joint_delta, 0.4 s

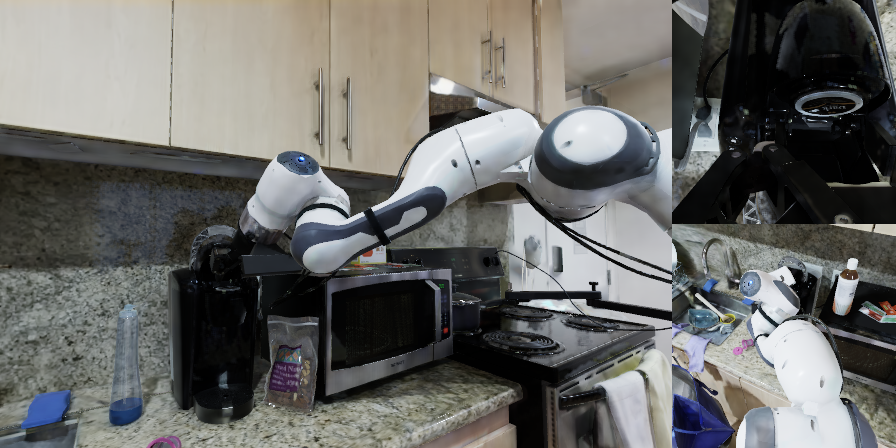R joints -18 35 26 -75 -62 147 62, 885 -28 296, 73 -30 -61, 38 93 0, 58. Camera 316 536 375, 48 -88 5, -88 -48 0

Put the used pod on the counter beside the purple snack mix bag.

R513506488510512497494499
